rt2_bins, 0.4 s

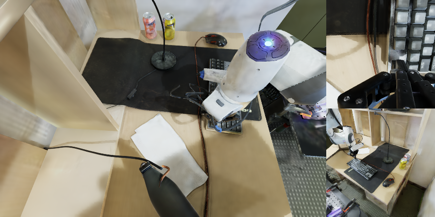R 534 228 51, 0 -2 -100, -100 8 0, 0. Camera 697 473 586, 5 -47 -88, -100 -8 -1

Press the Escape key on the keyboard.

0 128 128 128 128 128 128 255
